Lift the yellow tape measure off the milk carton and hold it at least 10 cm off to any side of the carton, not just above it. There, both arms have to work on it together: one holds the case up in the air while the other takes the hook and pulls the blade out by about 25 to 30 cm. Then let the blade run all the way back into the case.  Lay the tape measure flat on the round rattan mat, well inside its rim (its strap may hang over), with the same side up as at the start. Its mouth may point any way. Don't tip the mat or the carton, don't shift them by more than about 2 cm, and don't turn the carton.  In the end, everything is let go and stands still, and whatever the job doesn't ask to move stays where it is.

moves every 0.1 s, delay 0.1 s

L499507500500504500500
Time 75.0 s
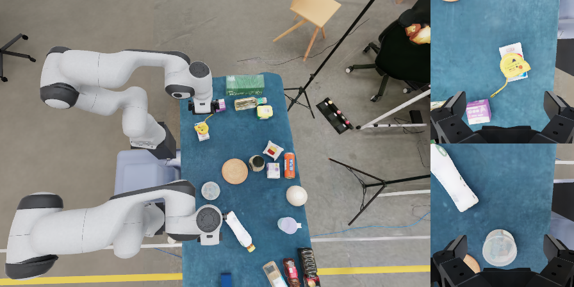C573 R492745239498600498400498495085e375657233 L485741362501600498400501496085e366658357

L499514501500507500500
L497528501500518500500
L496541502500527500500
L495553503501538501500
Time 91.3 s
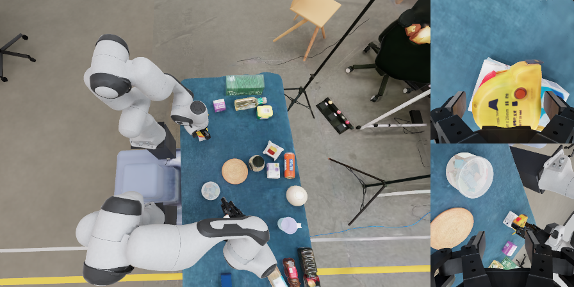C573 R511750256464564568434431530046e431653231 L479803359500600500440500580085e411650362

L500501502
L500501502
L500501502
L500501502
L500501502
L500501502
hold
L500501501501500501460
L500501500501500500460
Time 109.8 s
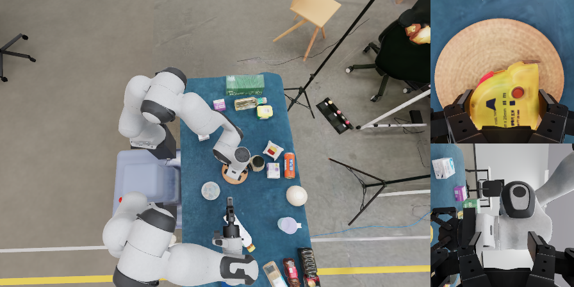C573 R515754259497498600502400498051e450662222 L527810304499600499410499543067e454669345

R499498502 L505510499
R499498502 L503508499
R499498502 L502508500
R499498502 L502508500
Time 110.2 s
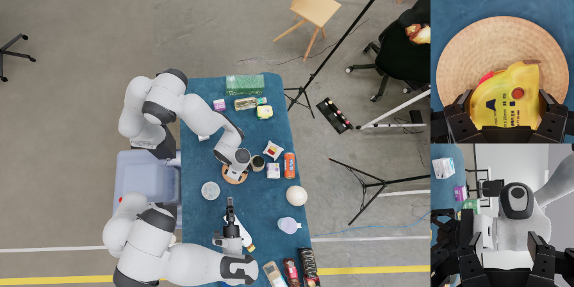C573 R515754259497498600501400498051e450662222 L528811303500600500411499545067e454669345

R499498502 L502508500
R499498502 L502508500
R498499501 L502508500
L502508500
R498501501 L502508500
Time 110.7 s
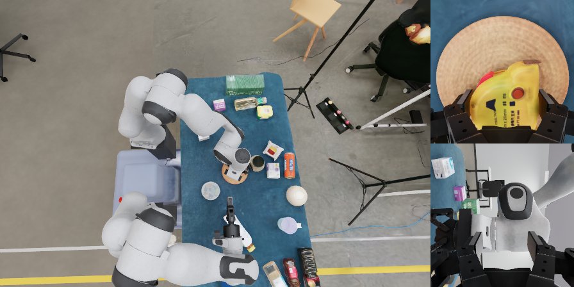C573 R515753260496498600501400498051e450661222 L528811303500600500411499545067e454669345

R498502500 L502508500
R499502500 L502508500
L502508500
L502508500
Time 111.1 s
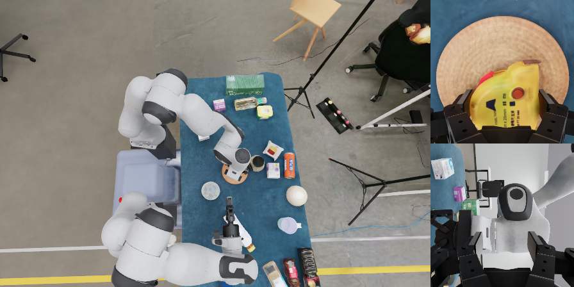C573 R514753260497498600501400498051e449661222 L528811303500600500411499545067e454669345

L502508500
L502508500
L502508500
L502508500
L502508500
L502508500500500500518
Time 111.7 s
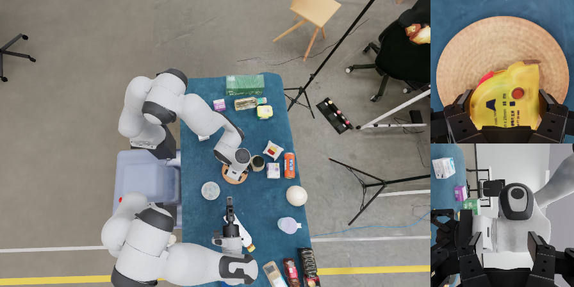C573 R514753260497498600501400498051e449661222 L528811303500600500411499545067e455670345

L502508500500500500518
L502507500500500500518
L501506500500500501511
L500503500
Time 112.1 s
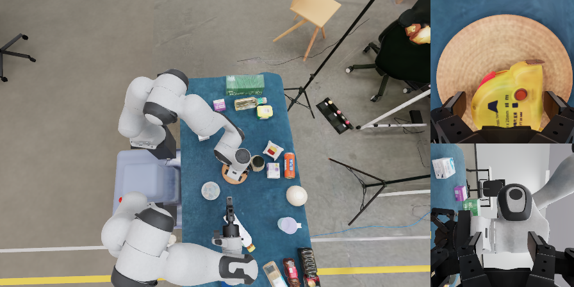C573 R514753260497498600501400498051e449661222 L529813303500600500411500545085e455670344

hold
L499490500
L498483501
L497470501
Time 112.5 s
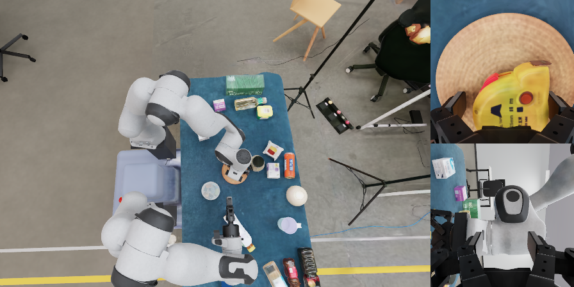C573 R514753260497498600501400498051e449661222 L530814303499600500411500545085e456671344

L495458501
L493441502
L492429501
L490428502
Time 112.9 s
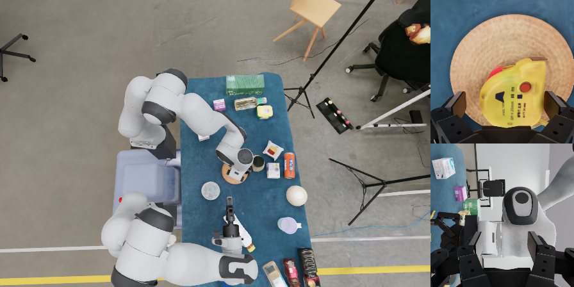C573 R514753260497498600501400498051e449661222 L532806303501600501411500545085e453668345

L488432502
L486447503498500503500
L485461504498500503500
L485477503498501504500
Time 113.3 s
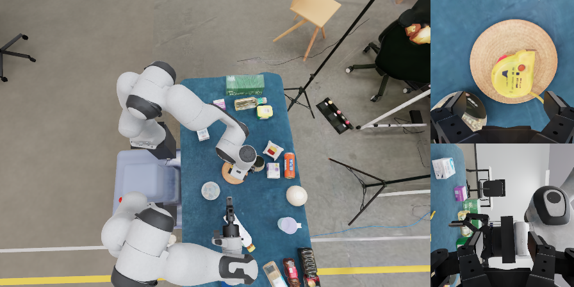C573 R514753260497498600501400498051e449661222 L533788302503600503410501544085e444662347

L484488502497501504500
L484493502497501504500
L485495502497501504500
L485495502497501504500
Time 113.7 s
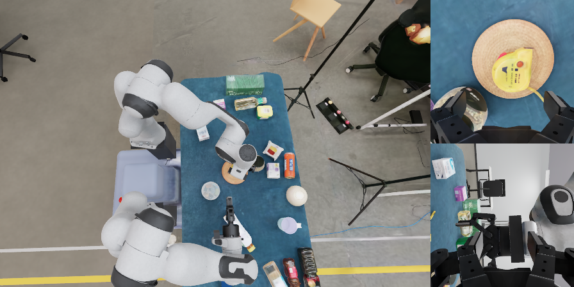C573 R514753260497498600501400498051e449661222 L533785303503600503410501544085e442660347

L485495502497501504500
L486494502498501503500
L489494503
L492495502
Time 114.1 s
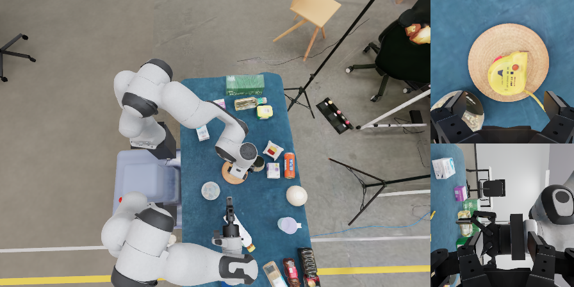C573 R514753260497498600501400498051e449661222 L531785303500600501411499545085e441660348

L495496501
L497499500
L500501500
L501502500
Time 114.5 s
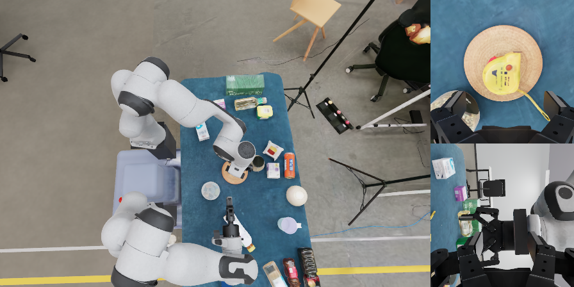C573 R514753260497498600501400498051e449661222 L529783303500600501411499545085e439659348

L502502499
L503502499
L503502499
L503502499
L503502499
L503502499
L503502499
L503502499
L503502499
L503502499
L503502499
L503501499
L503501499
L503500499
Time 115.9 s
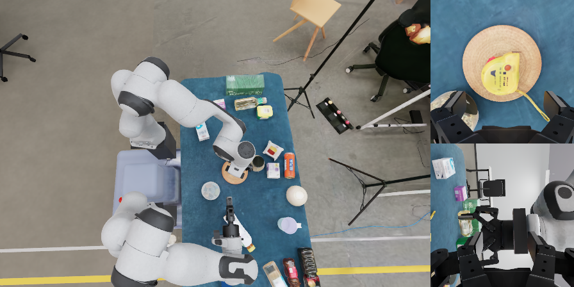C573 R514753260497498600501400498051e449661222 L528784303499600501411499545085e439659348

L502500499
L502500499
hold
hold
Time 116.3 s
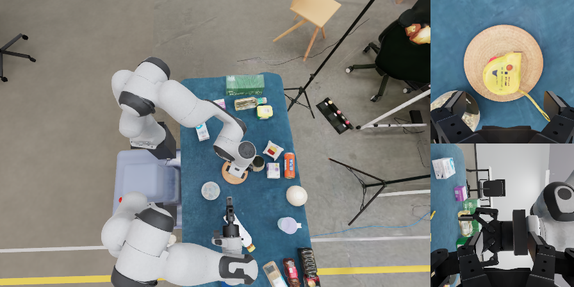C573 R514753260497498600501400498051e449661222 L529784303499600501411499545085e439659348

hold
hold
hold
hold
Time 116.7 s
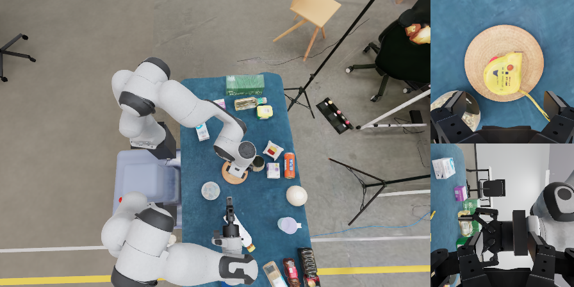C573 R514753260497498600501400498051e449661222 L529784303500600501411499545085e439659348

hold
hold
hold
hold
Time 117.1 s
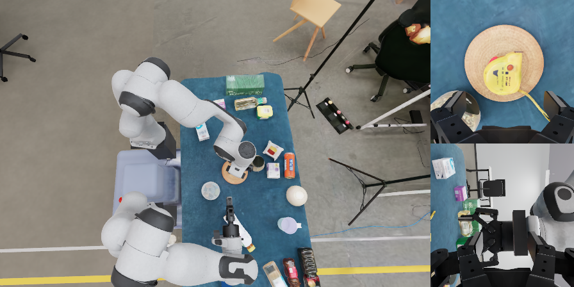C573 R514753260497498600501400498051e449661222 L529784303500600501411499545085e439659348

hold
hold
hold
hold
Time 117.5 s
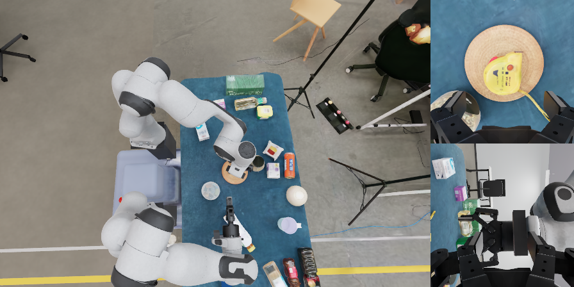C573 R514753260497498600501400498051e449661222 L529784303500600501411499545085e439659348

done
